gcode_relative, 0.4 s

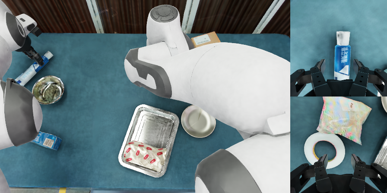R 590 -61 91, 2 0 -100, -100 -3 -2, 50. L 687 461 46, 0 1 -100, -60 -80 0, 58. Camera 198 -21 831, 37 1 -93, 0 -100 -1

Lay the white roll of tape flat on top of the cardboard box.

T1 G91 G1 X0.4 Y0.5 Z0.3
T2 G91 G1 X-0.3 Y0.3 Z15.8 A0.0 B0.0 C0.0 S58.1
